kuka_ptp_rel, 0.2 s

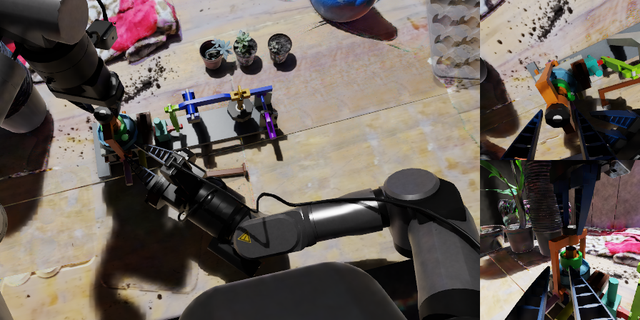R joints -54 -33 84 -103 57 46 21, 427 136 126, 71 70 -2, 70 -71 -3, 26. L joints -104 42 -84 -46 107 90 86, 501 174 173, 0 0 -100, -39 -92 0, 43. Camera 144 -7 841, 30 -6 -95, -21 -98 0

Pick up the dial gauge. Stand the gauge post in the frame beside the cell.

R: PTP_REL {A1 0.53, A2 -3.56, A3 -1.91, A4 -10.81, A5 -15.51, A6 8.47, A7 -7.84}
R: GRIP(26.4)
L: PTP_REL {A1 -2.66, A2 -0.86, A3 0.67, A4 3.37, A5 1.05, A6 3.70, A7 -0.40}
L: GRIP(43.2)
